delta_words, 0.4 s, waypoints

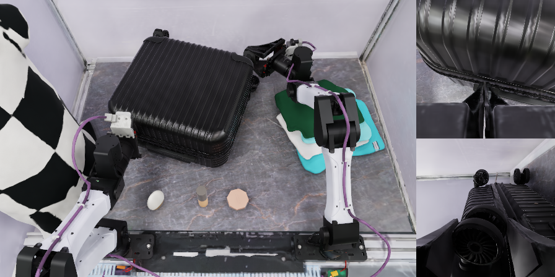R 117 800 785, -70 3 72, 1 100 -3, 59. L -261 827 481, 9 33 94, 99 1 -10, 0. Camera 969, -3 87 49, 100 4 0

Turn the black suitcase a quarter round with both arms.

R left 15 up 5 near 15 ccw 4 close 41 L right 2 up 20 away 6 tipaway 2
